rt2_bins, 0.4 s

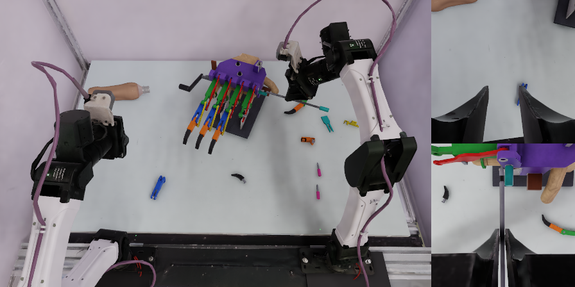R 407 -170 247, 23 65 -72, 93 -36 -2, 6. L 244 283 276, 84 -11 -54, -11 -99 2, 36. Camera -174 18 958, 51 2 -86, 2 -100 -1

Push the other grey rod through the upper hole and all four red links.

0 128 128 128 128 128 128 255 128 128 128 128 128 128 149
